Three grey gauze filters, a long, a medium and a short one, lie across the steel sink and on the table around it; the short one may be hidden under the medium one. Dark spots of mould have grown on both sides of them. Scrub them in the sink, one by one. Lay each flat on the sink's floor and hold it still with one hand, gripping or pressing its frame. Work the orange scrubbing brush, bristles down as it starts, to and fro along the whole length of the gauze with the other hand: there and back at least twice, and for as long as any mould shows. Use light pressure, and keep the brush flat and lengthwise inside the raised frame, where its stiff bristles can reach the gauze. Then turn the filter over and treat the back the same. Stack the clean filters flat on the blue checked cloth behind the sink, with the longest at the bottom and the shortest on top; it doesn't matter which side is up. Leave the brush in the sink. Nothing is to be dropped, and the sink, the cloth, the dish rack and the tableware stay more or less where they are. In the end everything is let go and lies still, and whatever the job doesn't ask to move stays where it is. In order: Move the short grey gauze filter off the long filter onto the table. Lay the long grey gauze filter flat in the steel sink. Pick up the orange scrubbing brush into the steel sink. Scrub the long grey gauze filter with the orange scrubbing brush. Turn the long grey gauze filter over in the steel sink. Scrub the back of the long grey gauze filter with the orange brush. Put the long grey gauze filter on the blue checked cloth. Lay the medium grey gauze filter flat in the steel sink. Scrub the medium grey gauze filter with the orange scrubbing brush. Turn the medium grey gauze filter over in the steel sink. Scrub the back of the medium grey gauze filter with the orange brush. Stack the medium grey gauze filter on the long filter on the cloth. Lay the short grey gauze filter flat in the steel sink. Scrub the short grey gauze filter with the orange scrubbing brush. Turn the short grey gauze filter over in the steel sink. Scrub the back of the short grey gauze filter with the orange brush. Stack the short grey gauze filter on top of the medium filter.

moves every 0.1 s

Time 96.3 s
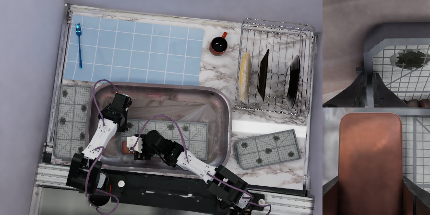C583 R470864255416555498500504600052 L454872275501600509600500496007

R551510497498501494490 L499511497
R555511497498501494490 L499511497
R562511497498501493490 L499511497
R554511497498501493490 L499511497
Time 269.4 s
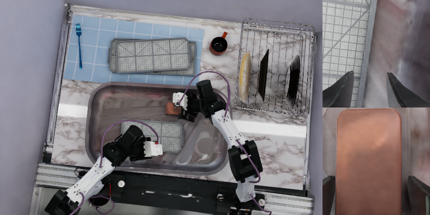C583 R516868298421561500505506600068 L484860251563578500508493401032

R501500503501499503500 L522489499508516486500
R501496503501499503500 L516489502505509489500
R501493504501499503500 L513491502504506491500
R501486504501499503500 L511492501503505492500
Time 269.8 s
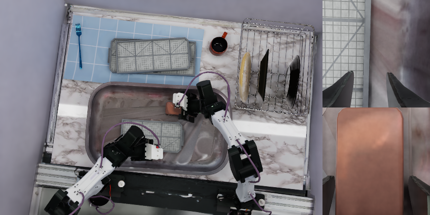C583 R516869297421561500505506600069 L486859251566575498500497400032

R501478504501499503500 L511493501502504493500
R501464504501499503500 L509493501501503494500
R501450505502499503500 L506495501501502496500
R500441506503499503500 L503497501
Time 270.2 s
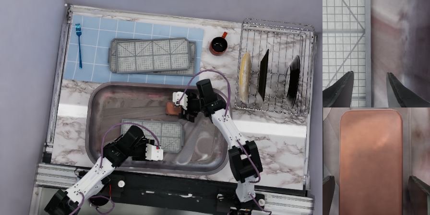C583 R516867297421562499505508600069 L488858251570572496496498400032

R501437504504499503500 L501499501
R502449502503499503500
R503464500502499503500
R503477499501499503500
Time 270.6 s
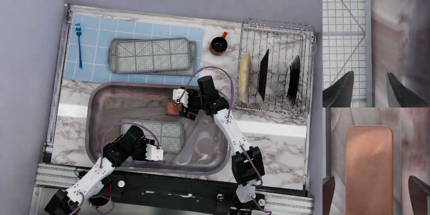C583 R515856298421561500505507600069 L489857251571571496496499400032

R503482500501499503500
R502481502503499503500
R502481502503499503500
R500481503503499503500
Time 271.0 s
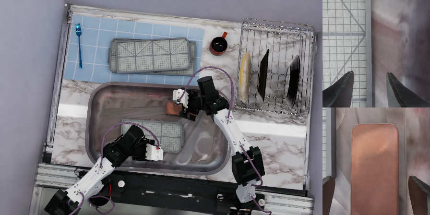C583 R516855297421561498504508600069 L489857251571571496496499400032

R500482503504499503500
R500487503504499502500
R501495502
R502501502
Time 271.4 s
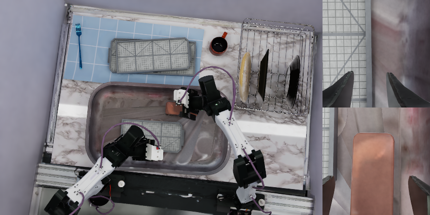C583 R515850298419559500503504600069 L489857251571571496496499400032

R502504501
R502505501
R501504501
R500504500
R500504500
R500504500
R500504500
R500504500
R500504500
R500504500
R500504500
R500504500
R500503500
R500503500
R500503500 L499508501
R500503500 L498516503
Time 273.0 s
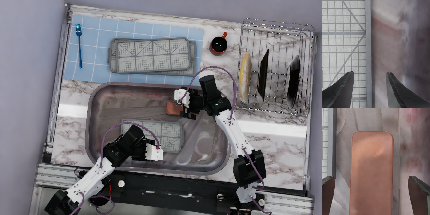C583 R515850298419559500503504600069 L488858251570571496496499400032

R500503500 L499524502
R500502500 L499527502
L501521503
L504515505503501497500
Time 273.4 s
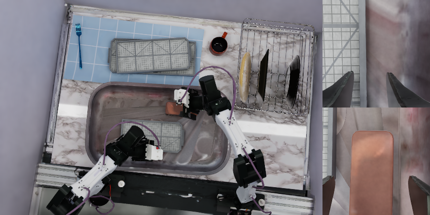C583 R515850298419559500503505600069 L487865250568573494496496400032

L504512505503501496500
L504512504503501497500
L503509503502501497500
L503508503502501497500
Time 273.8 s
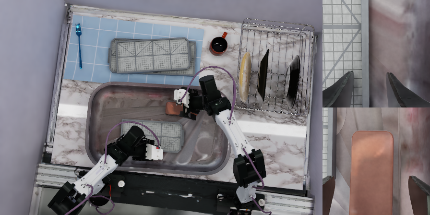C583 R515850298419559500503505600069 L487868251569572495496497400032

L503509502502501497500
L502511501
L502511501
L502507502
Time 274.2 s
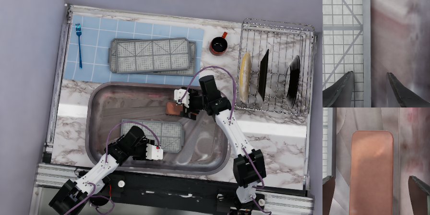C583 R515851298419559500503505600069 L488870251570572496496498400032

L501505501
L500506499
L499506498
L499506498
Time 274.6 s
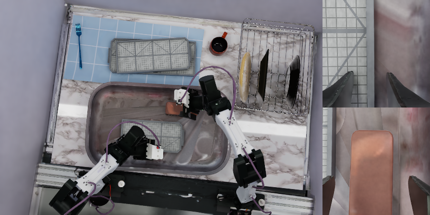C583 R515851298420559500503505600069 L488870252570571497496499400032

L499506498
L498505497
L497505497
L497505496
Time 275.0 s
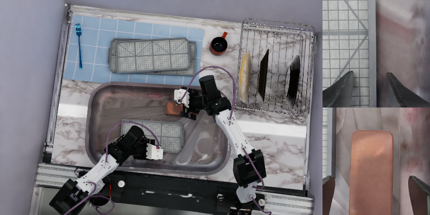C583 R515851298420559500503505600069 L489870252572570497496500400032

L497505496
L497505496
L497505496
R506492499495504504500 L497505496498500502467
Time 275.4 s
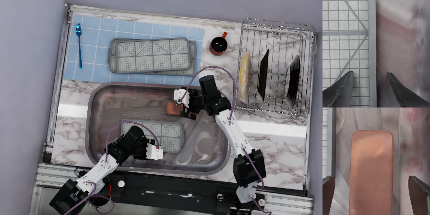C583 R515851298420559500503505600069 L489870252572570497495501400027

R512484497491508508500 L497505496498500502467
R521472494485513514493 L496505496498500502479
R528460491481517520493 L496506495498500503494
R529446488480519524490 L496506495497500503494
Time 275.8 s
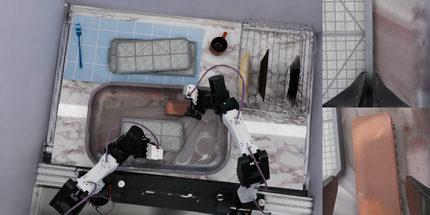C583 R523849298416554504517520597062 L489870253572569497495501400006

R526435487480519527494 L496505495497500503494
R522434486480518528492 L495505496498499503494
R521437485479517528495 L496505495498500503494
R519446486480515525493 L496490496497500503494
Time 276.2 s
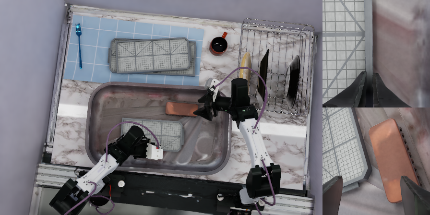C583 R533835297408536515531543585053 L489870253572569497495501400006

R517451487482513523500 L496475497498499503494
R511459489487509519500 L496453498498499503494
R507465490490507516500 L498434502
R506468491491506514500 L502420507500499498493
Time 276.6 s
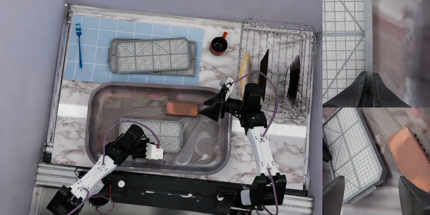C583 R538827296406525523534559573050 L489859252570571496496499400007

R507469491491507514500 L502419507
R510467491490508515500 L503423508493494495493
R511466491490509515500 L507424509487491491493
R509465492490510515500 L513430515479485484493
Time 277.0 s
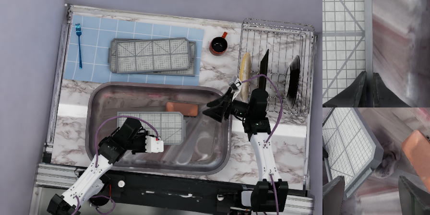C583 R541822295406518531534572561050 L490837259574568500503496400007

R507466493490510515500 L520435518474481479493
R502469493490510515500 L523443519471479475493
R500471496490511515500 L526445520472478472494
R497474498489513515500 L527445524474477469494
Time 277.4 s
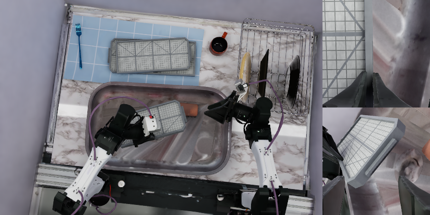C583 R542816293408510538529583548050 L494827265584555503525467409007

R494474501489514515500 L526445527476477468494
R490475502490514515500 L524451527476477468494
R487475502490515514500 L520456526476477468494
R482477502490514514500 L518457527477476468494
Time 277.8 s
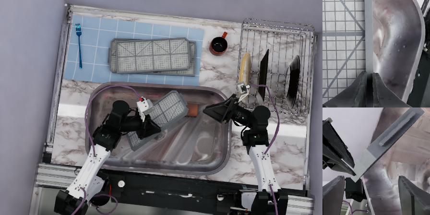C583 R539813293412506548523592532050 L499822273592536515536437431007

R481478502490515514500 L516454528479475468494
R481480504490516515500 L513452529481474468494
R481482505489517515500 L511451532482472468494
R481482506489517515500 L508452534482471468494
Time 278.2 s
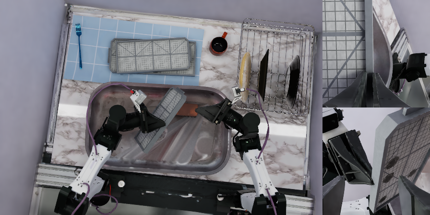C583 R532812293418504556516597516050 L502820279592522531534415460007

R482480506490518515500 L507453534482470468494
R484480506491517515495 L506454535482470468494
R487481506492517514495 L507457534481470469494
R490482506493516513500 L506460531483472471494
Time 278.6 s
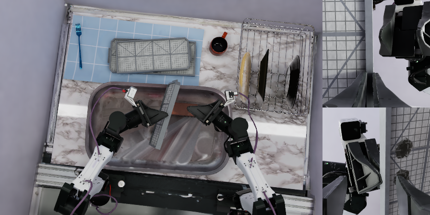C583 R524810293425504566507600502045 L504816288584513553521403490007

R493483506494515512500 L504462529485474473494
R498484504498511509500 L500465522492480479494
R503485503500508506500 L498468515498486484494
R505486501502506504500 L498470509502492489494
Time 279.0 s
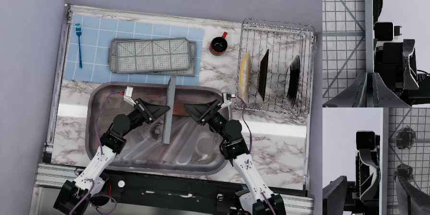C583 R522810295430504571502600495045 L504814293575510565508401506007

R505486499503504504500 L499472505505495491494
R504487498504503503500 L501472502506497492494
R503487497504503503500 L501472501507498493493
R502488497504502502500 L501474500507499494493
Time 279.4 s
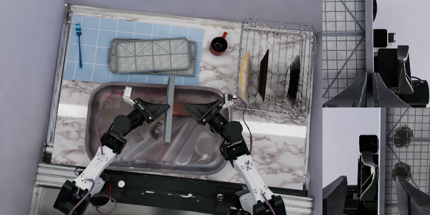C583 R523808295432503573500600496045 L504812294574508567505400506007

R501490498503501502500 L500478500506499495493
R499495499 L500482500505500496493
L500485499504500498493
R499502500 L500490499
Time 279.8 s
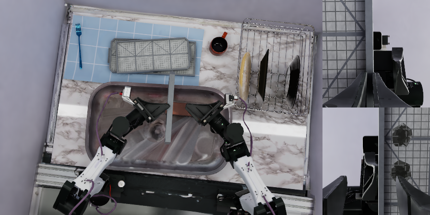C583 R523805294433500574498600499045 L504808294573503568501400503007

R499503500 L501493500
R499503501 L501497500
R500503501
R500503501 L500504501
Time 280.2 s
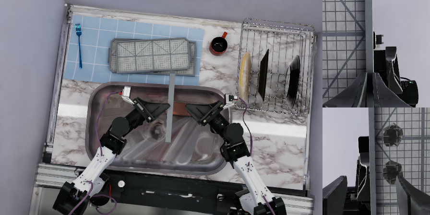C583 R523805294433500574498600499045 L504806294573501568500400501007

R499503500 L500504501
R500503500 L500504500
R499503500 L500504500
R500503500 L500504500
R499502500 L500504501
R500502500 L500504500
R500502501 L500503500
R499502500 L500502501
